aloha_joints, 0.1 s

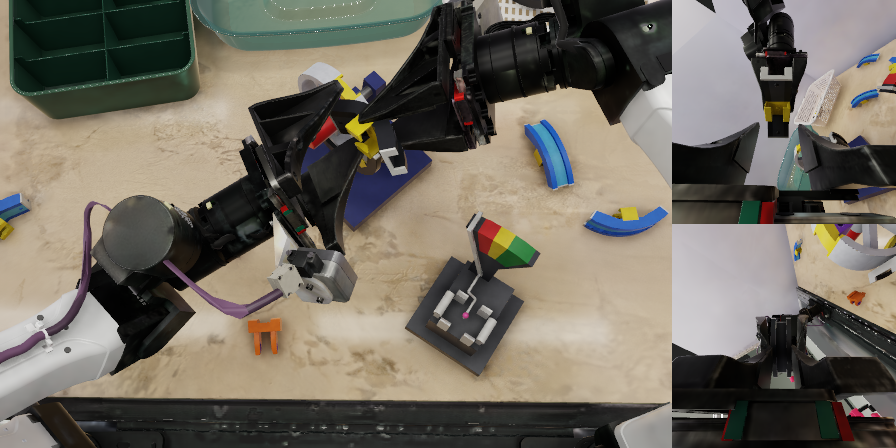R joints 20 94 94 -52 -60 58, 277 -31 320, -2 92 -40, -30 -39 -87, 30. L joints -45 73 34 53 16 60, 283 -1 305, 47 -86 22, -29 -39 -87, 61. Camera -2 -2 848, 33 1 -94, 1 -100 -1
[-0.783, 1.281, 0.595, 0.929, 0.281, 1.050, 0.72, 0.346, 1.649, 1.633, -0.912, -1.046, 1.010, 0.35]

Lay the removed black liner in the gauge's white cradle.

[-0.783, 1.281, 0.595, 0.930, 0.282, 1.049, 0.73, 0.346, 1.649, 1.633, -0.912, -1.046, 1.010, 0.18]
